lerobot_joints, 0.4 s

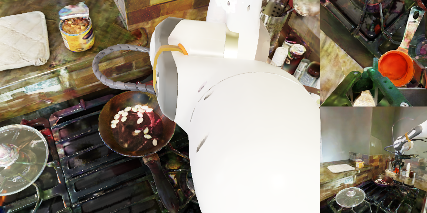R joints -24 8 -6 -113 1 124 12, 516 -292 166, 2 -2 -100, 68 74 -1, 53. Camera 152 -6 815, 51 -21 -83, -38 -93 0
{"j1.pos": -23.6, "j2.pos": 8.0, "j3.pos": -6.0, "j4.pos": -113.2, "j5.pos": 1.1, "j6.pos": 123.7, "j7.pos": 12.0, "grip.pos": 60}

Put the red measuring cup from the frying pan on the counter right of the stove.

{"j1.pos": -31.6, "j2.pos": 12.8, "j3.pos": -11.1, "j4.pos": -107.9, "j5.pos": 3.7, "j6.pos": 121.5, "j7.pos": -3.8, "grip.pos": 14}
